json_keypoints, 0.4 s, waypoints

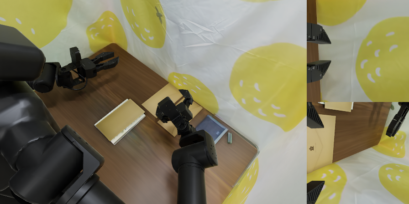R 469 -158 107, 48 75 -46, 86 -28 43, 107. L 458 187 134, 98 -9 -17, -10 -100 0, 38. Camera 57 -451 838, 40 38 -84, 68 -73 -1
{"right": {"points": [411.4, -247.3, 162.1, 414.2, -139.7, 79.2, 523.3, -175.6, 134.1]}, "left": {"points": [340.3, 198.0, 154.1, 455.3, 158.0, 133.7, 460.8, 215.4, 133.8]}}

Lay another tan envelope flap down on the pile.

{"right": {"points": [372.3, -182.9, 144.6, 423.8, -79.7, 72.8, 498.6, -181.0, 94.3]}, "left": {"points": [340.4, 198.1, 153.7, 455.4, 157.9, 133.5, 460.9, 215.4, 133.6]}}
